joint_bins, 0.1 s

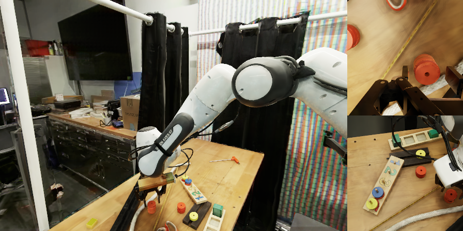R joints 4 48 7 -94 -10 142 41, 664 124 47, -1 -1 -100, 41 91 -1, 52. Camera 138 476 597, 70 -67 -24, -69 -72 -3

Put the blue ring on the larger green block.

128 125 128 127 128 126 128 166
